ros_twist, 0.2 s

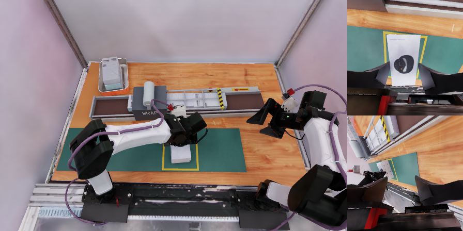R 264 -283 157, 50 50 -71, -16 -75 -64, 85. L 224 20 75, 50 0 -87, 12 -99 7, 85. Camera -111 20 855, 50 4 -86, 5 -100 -2

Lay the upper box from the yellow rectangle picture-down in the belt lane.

right_twist: {linear: {x: 0.000, y: 0.000, z: 0.000}, angular: {x: 0.00, y: 0.00, z: 0.00}}
right_gripper: {position: 0.086}
left_twist: {linear: {x: 0.002, y: 0.022, z: -0.009}, angular: {x: 0.12, y: 0.03, z: -0.08}}
left_gripper: {position: 0.066}
